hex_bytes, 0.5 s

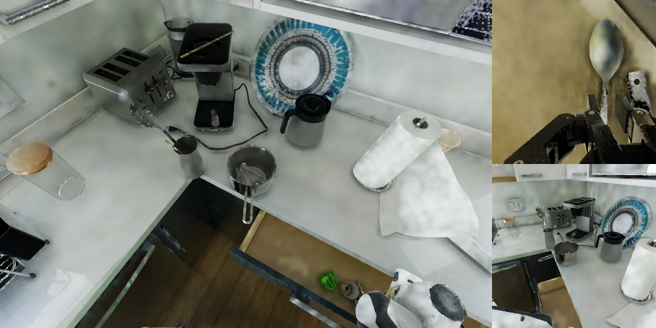R 424 905 35, 0 100 1, -97 0 -25, 24. Camera 763, 0 83 56, 100 0 0

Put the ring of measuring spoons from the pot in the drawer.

8068283208007FB7FEB93
